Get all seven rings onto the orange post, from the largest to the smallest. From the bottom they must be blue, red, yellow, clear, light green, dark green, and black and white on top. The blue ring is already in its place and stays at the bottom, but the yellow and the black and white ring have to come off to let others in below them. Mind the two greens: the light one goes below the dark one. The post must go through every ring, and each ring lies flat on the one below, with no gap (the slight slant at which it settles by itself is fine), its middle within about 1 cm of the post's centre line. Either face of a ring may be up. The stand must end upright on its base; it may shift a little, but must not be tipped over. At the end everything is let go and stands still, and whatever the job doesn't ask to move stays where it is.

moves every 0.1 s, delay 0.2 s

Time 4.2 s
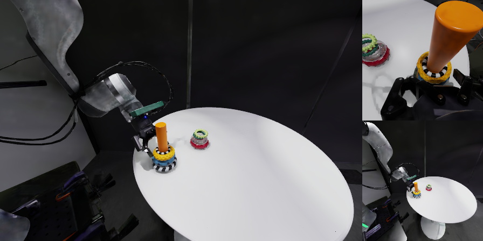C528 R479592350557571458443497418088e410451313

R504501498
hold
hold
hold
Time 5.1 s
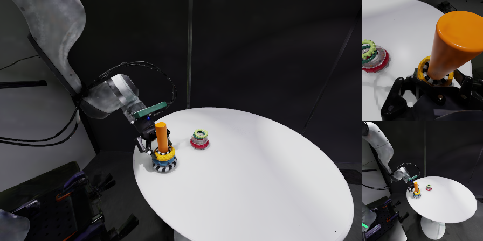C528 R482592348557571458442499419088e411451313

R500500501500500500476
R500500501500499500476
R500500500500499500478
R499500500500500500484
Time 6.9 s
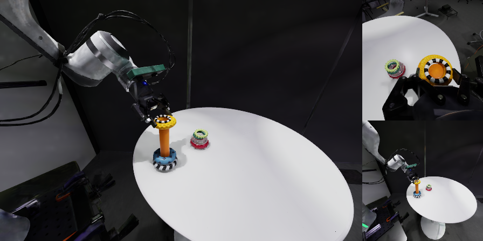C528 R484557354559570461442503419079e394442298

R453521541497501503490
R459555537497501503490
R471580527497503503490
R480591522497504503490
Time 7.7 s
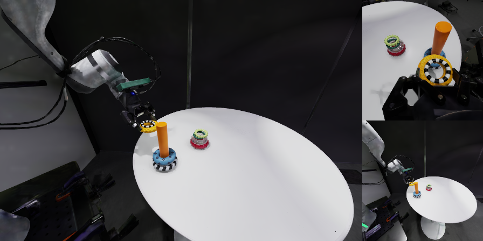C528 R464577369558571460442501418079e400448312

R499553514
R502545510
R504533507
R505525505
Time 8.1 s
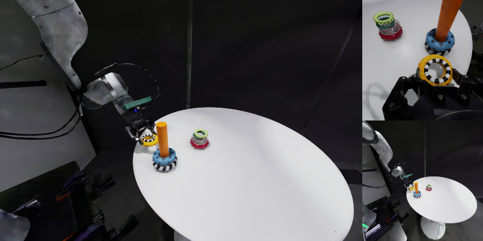C528 R461597373557572459442500419079e409458325

R504514504
R504506503
R504500503
R503498502
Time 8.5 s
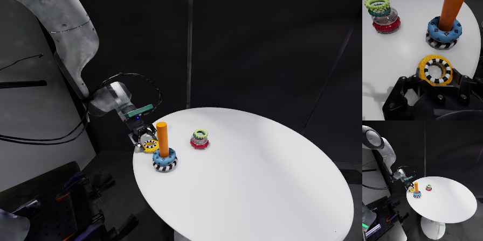C528 R462605374556572459441500419079e412463330

R503498502
R502499501
hold
hold
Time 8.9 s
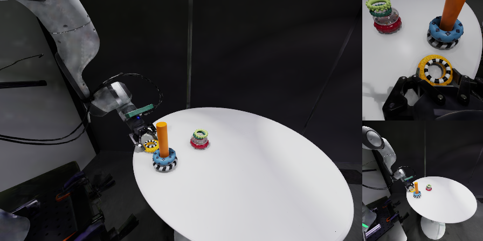C528 R462605375557571459441500419079e412463330

hold
hold
R500500499499500500514
R500500499499500500509
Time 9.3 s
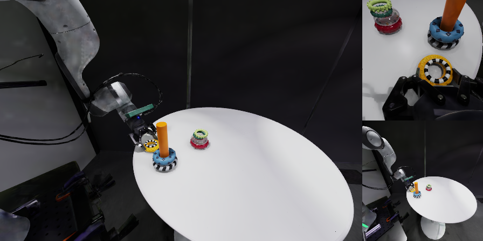C528 R463605375557571459441500419079e412463330

R500500499499500500509
hold
hold
hold
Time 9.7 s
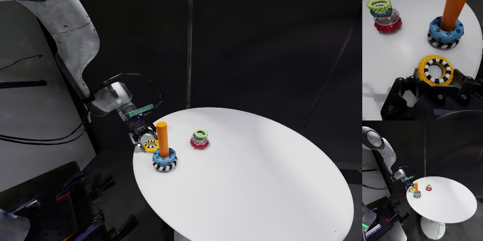C528 R463605375557571459441500419088e412463330

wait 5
R501493498
R502488497
R501488497
R500489497
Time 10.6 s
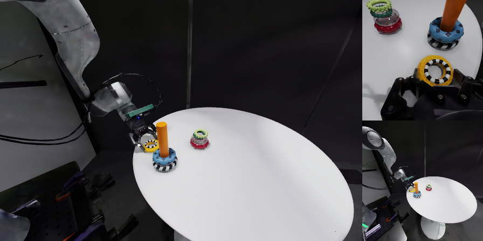C528 R463605375557571458441500419088e412463330

R499491497
R499492496
R499492496
R498493496
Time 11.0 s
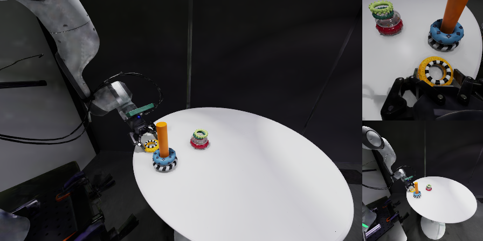C528 R463604375558570458442500419088e412463330

R497495495
R497498495
R497500495
R498501497
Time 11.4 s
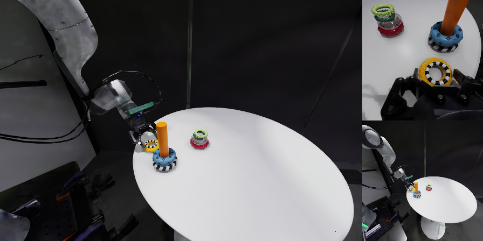C528 R464602375558570459442500419088e411462329

R499502499
hold
R500501502
R500501502
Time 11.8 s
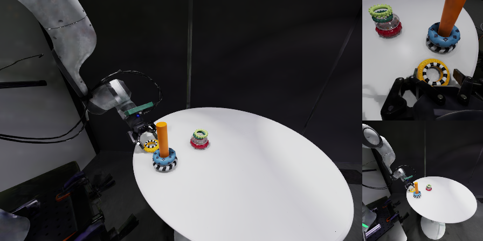C528 R463602374557570458441499419088e411461329

R499501502
R499501503
R499501503
R499501502
R500501502
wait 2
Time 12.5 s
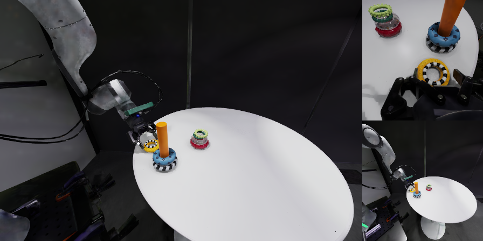C528 R463602374557570458441499419088e411461329

hold
hold
R500501501500500500461
R500501501500500500461
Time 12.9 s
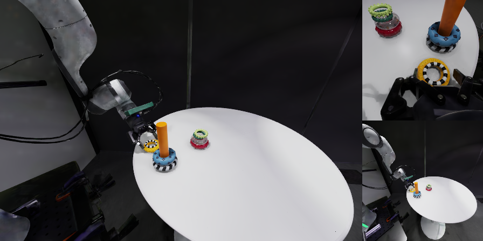C528 R463602374557571458441500419088e411461329

R500501501500500500463
R501501500500500500474
R501501500500500500485
R501501500500500500490
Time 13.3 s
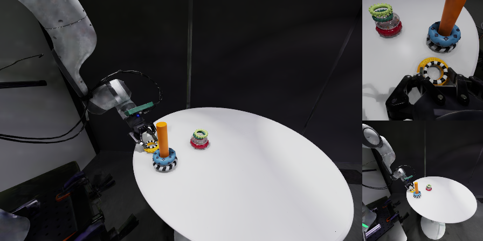C528 R463602374557571459442500419062e411461329

R500501500500500500490
R500501500500500500490
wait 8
R500487500
R500472501
R500464520
R501459538
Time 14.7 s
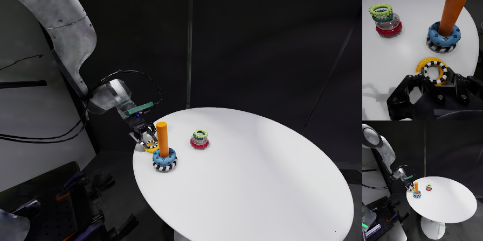C528 R463602374557571459441500419059e411461328

R501470552
R500485559
R499507552497501498490
R498526545496501498490
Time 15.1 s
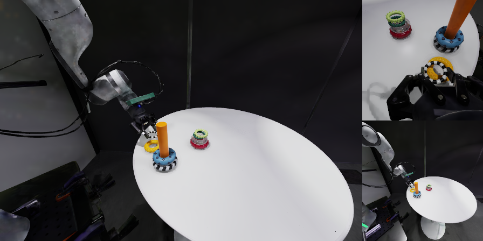C528 R463592385557573461442501418059e409460328

R499537529496502499490
R501539518496502499490
R503531509497502498490
R505522505498502496490
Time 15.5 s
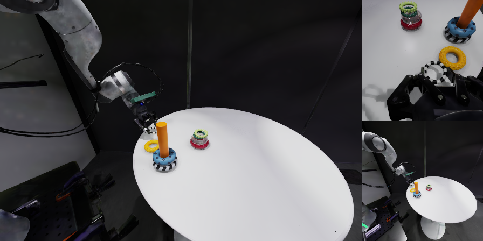C528 R462598397556573461443500418059e411468335

R505510504498501495490
R505502505499501495490
R504501503499501495490
R504501502499501495490
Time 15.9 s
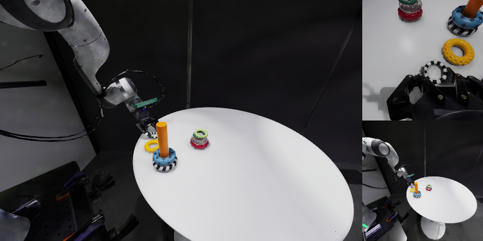C528 R462605398554573459442498419059e413474339

R504501502499500495490
R503501501499500495490
R503501501499500496490
R503501501499500497490
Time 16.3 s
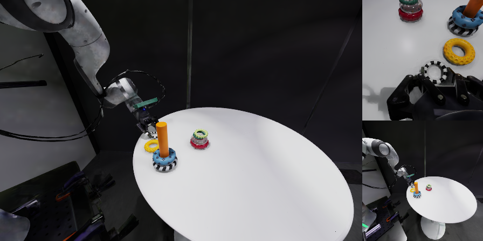C528 R462605399555573459442498419059e413474340

R502501501
R502501500
R502501500500500500529
R501501500501500500529
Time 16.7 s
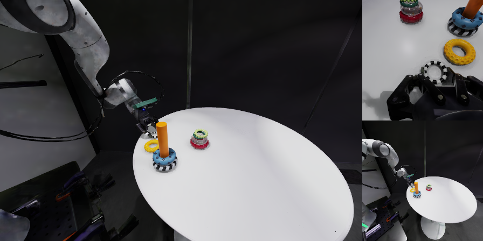C528 R463605399557571458442499419059e412475341

R501501500501500500528
R500499500501500500519
R500497501501500500509
R500497502
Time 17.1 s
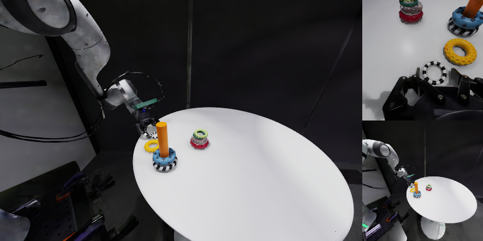C528 R463606399557570458441499419083e412476342

R500497501
R499497500
R499498500
R499498500
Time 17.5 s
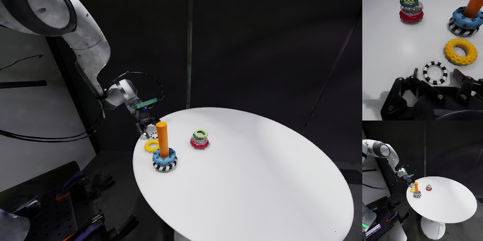C528 R463606399557570458441500419088e412476342

R499498500
R499498499
R499498499
R499498499
R496485500
R493472502
R510461497
R527454488
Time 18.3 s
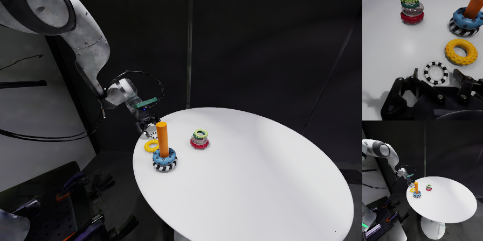C528 R463604400558571459442501419088e412475341

R549460477497500502500
R565469469496501503500
R574478466496501503500
R576484468497500503500
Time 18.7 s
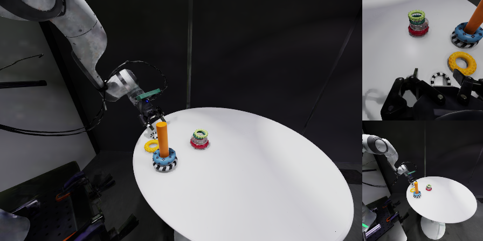C528 R473592400559570461442504419088e413469336

R575486474498498502500
R574486479498498502500
R565487484498497502500
R558489487499497502500
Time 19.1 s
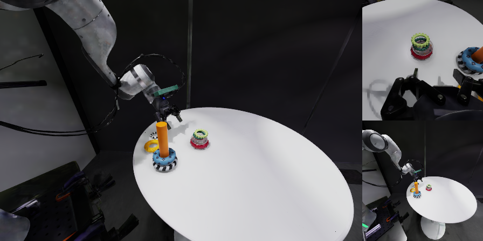C528 R496586390557570458440502420088e419467330

R545493493499497501500
R535497496498498501500
R521501500498498501500
R512505504498498502500
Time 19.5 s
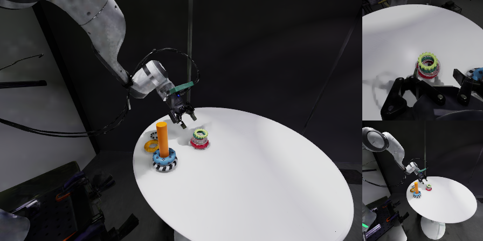C528 R513581384557571459440502420088e423467327

R507507505498498502500
R506508505498498502500
R506508504498498502500
R506508504498498502500
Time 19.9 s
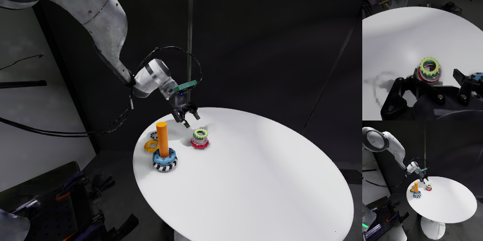C528 R516579384558571459440502420088e424468326

R505507504
R504505502
R502503501
hold
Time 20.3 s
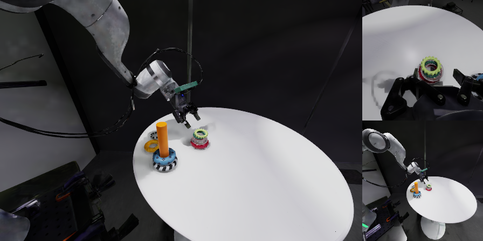C528 R517581385557571459442500419088e425469327

hold
R499498499
R498498499
R498499498
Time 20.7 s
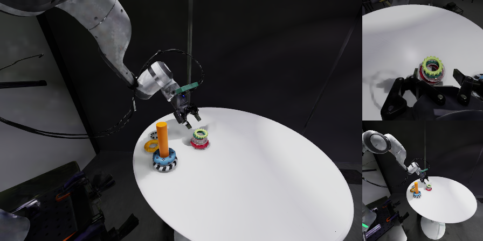C528 R518582385557571459442500419088e425470328

R498499498
R498499498
R498499498
R498499498
R498499498
R498499498
R498499498
R498499498
R498499499
R498499499
R498499499
R506505494
R513512489
R518519487
R522525488
R520527493
R517526497
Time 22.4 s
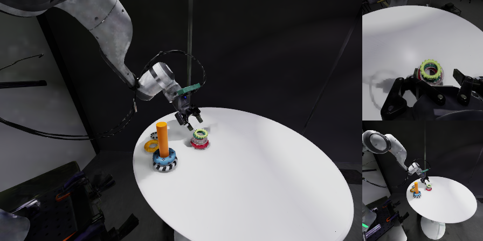C528 R520583381556571457440499420088e426470327

R513520503
R511513507501497498500
R511508509501497498500
R511506509501497497500
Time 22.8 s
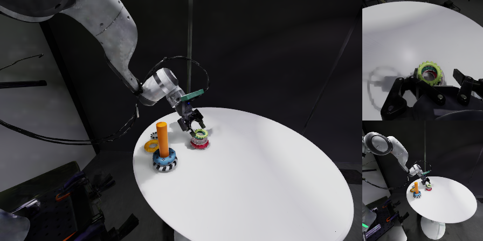C528 R522589378555572457440498420088e428472327

R511506509501497497500
R511506509501497497500
R509506507
R507505505
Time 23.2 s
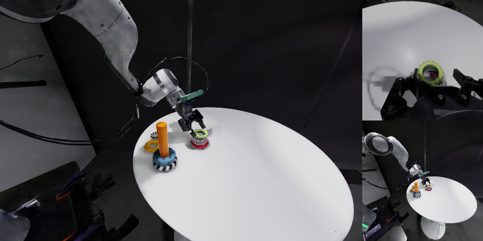C528 R523589378556571458441498419088e429473328

R504504503
R502502501
hold
hold
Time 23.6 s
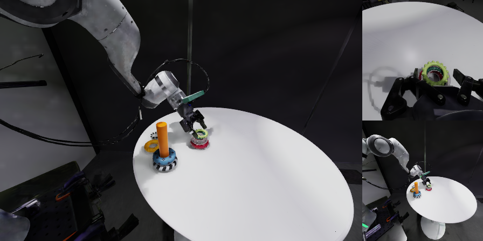C528 R525591380558571459442500418088e430475328

R498498500
R498498500
R498499500
R498499500
R498499500
R498499500
R498499499
R499499499
R499498498
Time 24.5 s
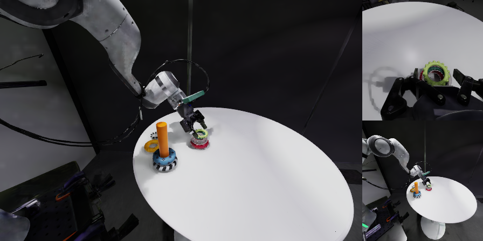C528 R525591380558571459442500419088e430475328

R499498498
R499498498
R499498498
R499499498
R499499499500501501466
R498499499500501501466
R498499499500500501469
R498500499499500501479
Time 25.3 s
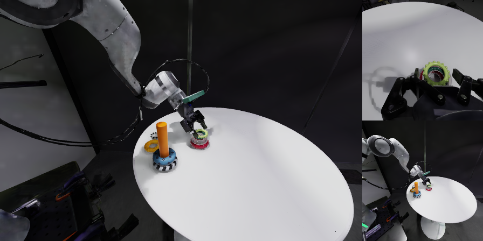C528 R525591380558571459442501419080e430475328

R498500499499500501490
R498501498499500501490
R498501498499500501490
R498500498
